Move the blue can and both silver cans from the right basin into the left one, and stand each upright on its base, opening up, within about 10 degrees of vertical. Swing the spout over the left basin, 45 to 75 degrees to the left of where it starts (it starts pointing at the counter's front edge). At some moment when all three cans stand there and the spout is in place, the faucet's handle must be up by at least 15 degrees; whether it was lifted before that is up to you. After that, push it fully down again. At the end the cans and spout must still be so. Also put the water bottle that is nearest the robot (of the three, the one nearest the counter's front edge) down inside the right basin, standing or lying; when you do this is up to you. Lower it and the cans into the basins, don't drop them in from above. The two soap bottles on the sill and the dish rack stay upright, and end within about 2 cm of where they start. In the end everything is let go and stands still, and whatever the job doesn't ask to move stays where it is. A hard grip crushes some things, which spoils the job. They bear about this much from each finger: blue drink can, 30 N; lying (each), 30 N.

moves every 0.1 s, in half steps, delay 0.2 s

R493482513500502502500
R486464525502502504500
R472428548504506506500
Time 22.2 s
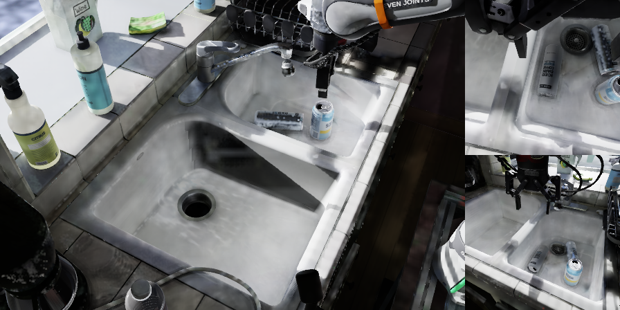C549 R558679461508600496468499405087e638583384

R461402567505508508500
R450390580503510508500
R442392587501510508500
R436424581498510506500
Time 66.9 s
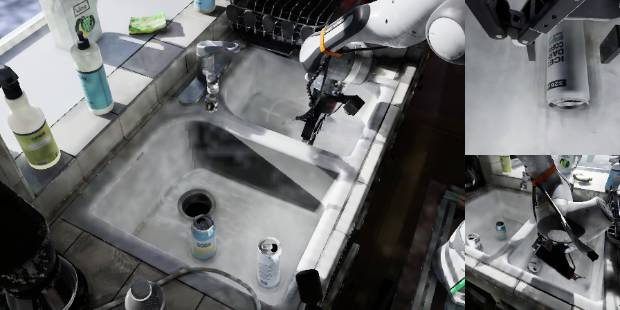C549 R554741467471586459459450424069e607600416

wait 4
R500514496
R497530492
R495552484
R492570477
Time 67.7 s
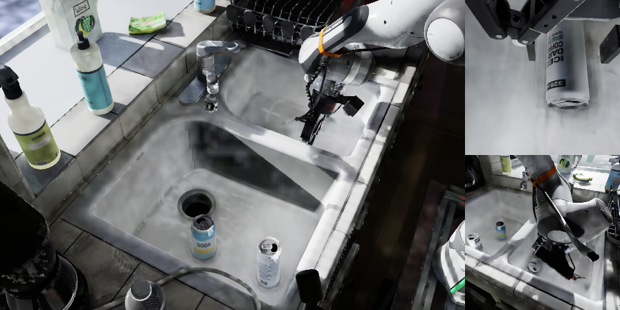C549 R553742467471586459459450424069e606601416

R492572473
R492566473
R492552477
R491540481
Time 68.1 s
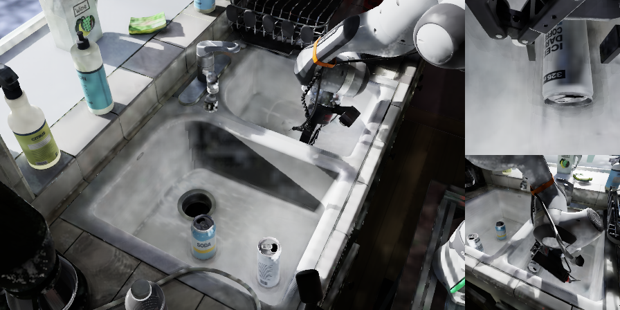C549 R552750464471586459459450424069e603604419

R493522488
R496512494
R498504498
hold
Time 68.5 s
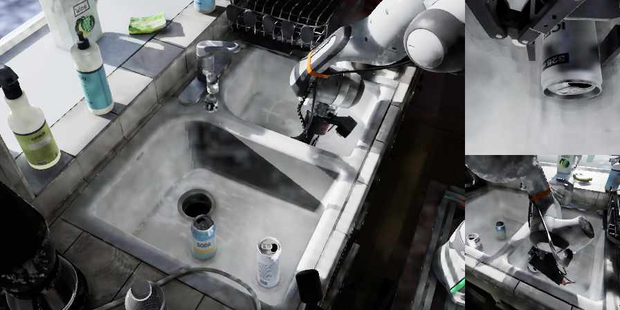C549 R550756461471586459459450424069e600607420

hold
R500500500500500500487
R500500500500500500487
R500500500500500500490
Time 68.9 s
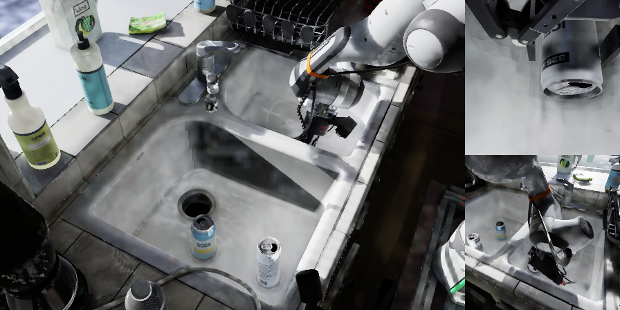C549 R550756461471586459459450424067e600607420

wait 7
R502484504
R505468508
R509446511
R515428513
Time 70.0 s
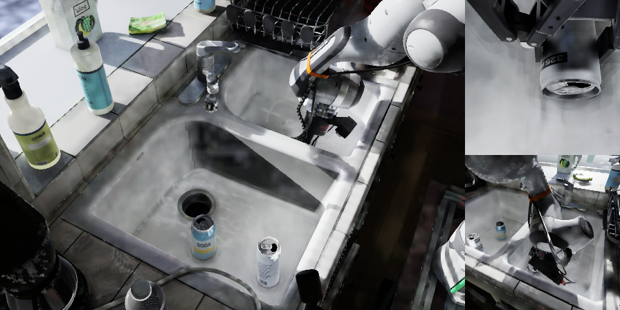C549 R550756462471586459459450424056e600607420

R519424509
R522428500
R521446490496500494500
R523464484494500494500
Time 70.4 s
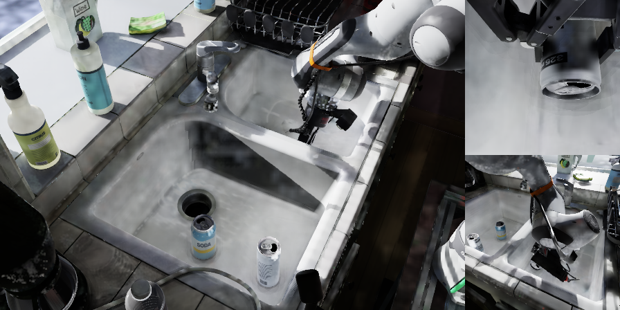C549 R549750466469587461460451422056e602605419

R522476478493500492500
R524482476493500492500
R524484478493500492500
R522482478493500492500
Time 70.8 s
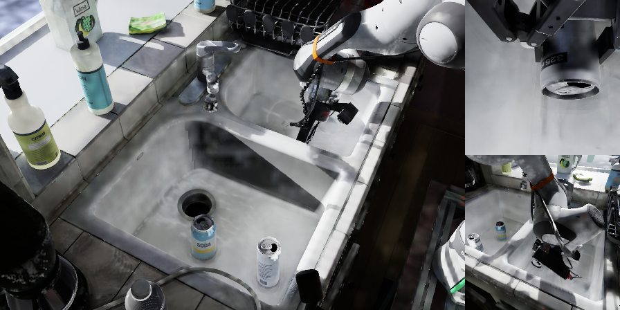C549 R549746467468587462460451422056e604603417

R519482483494500494500
R511484489
R506490494
hold
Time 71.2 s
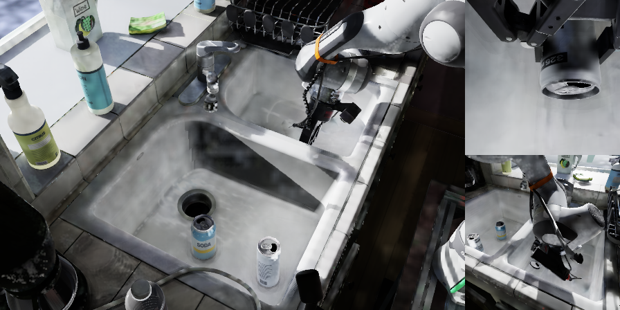C549 R552745465471587459459450423056e605602417

hold
R498506500
R498506502
R496506504
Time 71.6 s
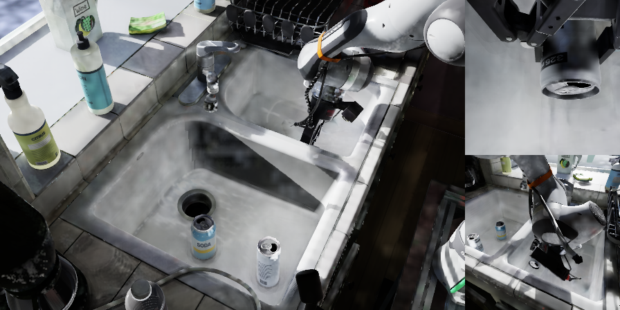C549 R552743464471586459459450424056e606601416

R498506504
R498504504
R498504504
R498504504
R498504504
R498504504
R498504504
R496504504
R496502504
R496502504
R496502504
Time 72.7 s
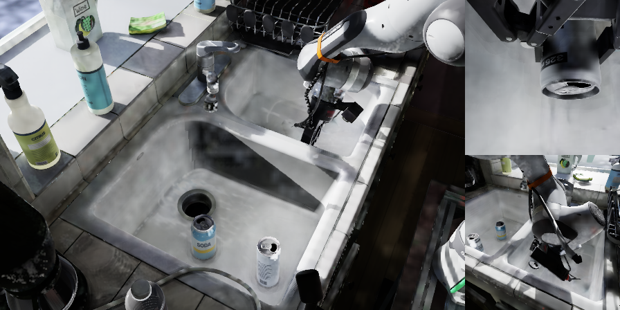C549 R553744464471586458459450424056e606601416

hold
hold
hold
hold
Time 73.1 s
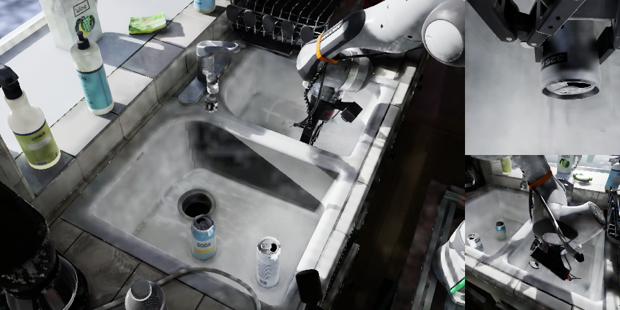C549 R552744464471586459459450424056e605601416

hold
R502476504
R504452506502500498500
R513410519503500490500
R524370524505498484500
R528332520506496475500
R533310514508496471500
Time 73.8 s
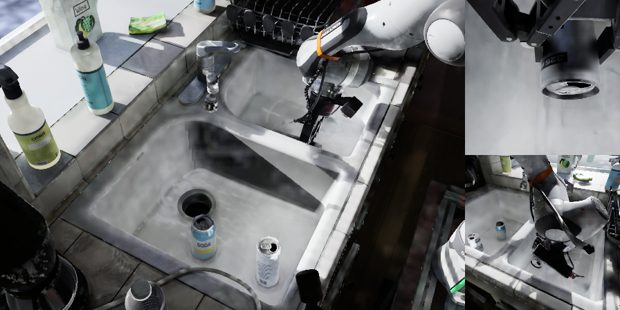C549 R553740467474588460458453423056e607600414

R529304484508492467500
R525306456507490463500
R516318419505484460500
R508332393505480456500
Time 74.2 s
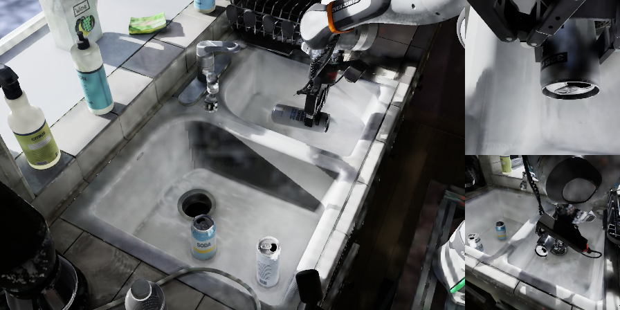C549 R556715471489592463455462419056e615592406

R500358366502476450500
R492380348500472444500
R487414332497470434500
R483442327495468428500
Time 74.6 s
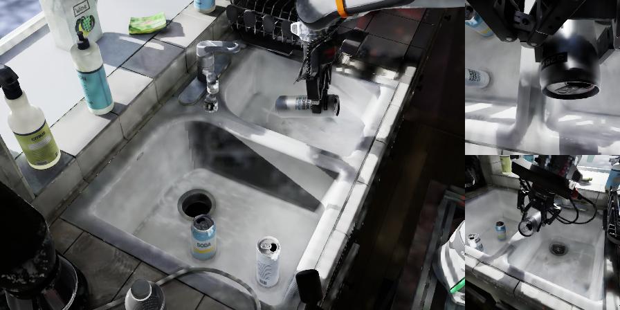C549 R556691455514592464457473414056e622587396

R477482333492472422500
R472514344492474418500
R466546368492480418500
R461568389492484420500
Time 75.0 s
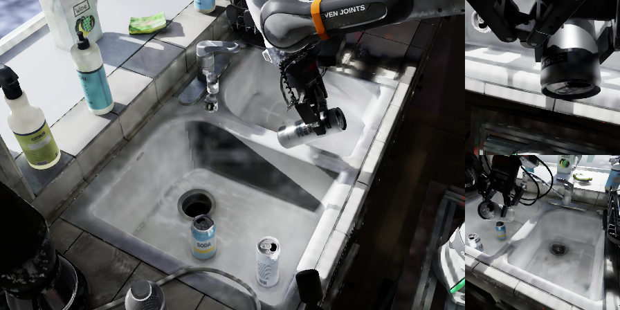C549 R553681427549580466464483408056e615588392

R458580417494488424500
R453584437495492430500
R448586456497496436500
R445584466498500442500
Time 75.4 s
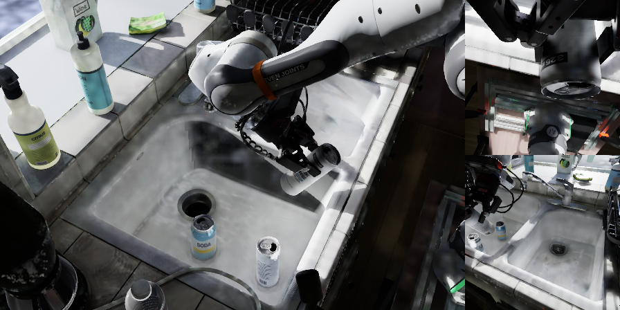C549 R550689409575558469468492406056e596597393

R444584476496502448500
R444584480496504452500
R449584484495508460500
R453584488493512464500
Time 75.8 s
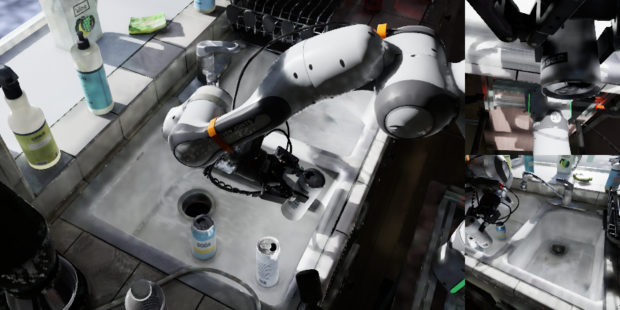C549 R545705403591531472470502405056e573621396

R463582495492516473500
R474578502491520481500
R487582513489526489500
R500584520487530493500
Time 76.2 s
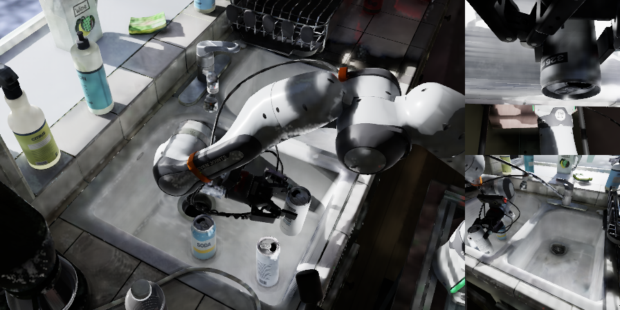C549 R541719401594514470468507405056e563644398

R504578520486528497500
R505574516488526499500
R501562508490520503500
R494554500492514505500
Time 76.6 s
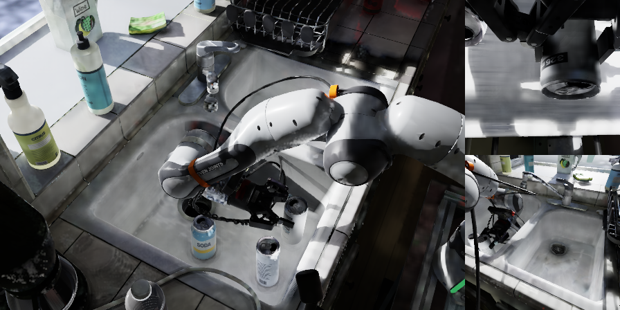C549 R542732404591509460459505409056e562658403

R490544495494510506500
R485540493494508506500
R485528491494508506500
R487518493494508504500
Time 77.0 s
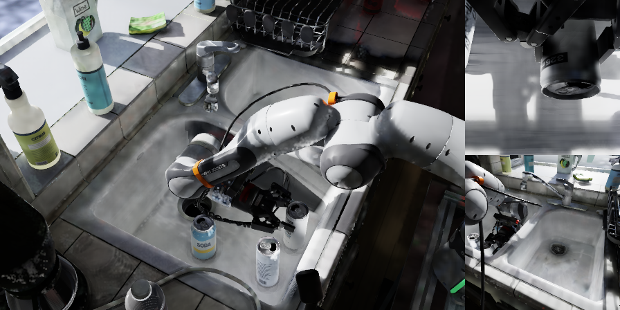C549 R543740406589507455455503411056e563665406

R487510493494508504500
R490504495496508504500
R489504493494508504500
R491504493494508502500
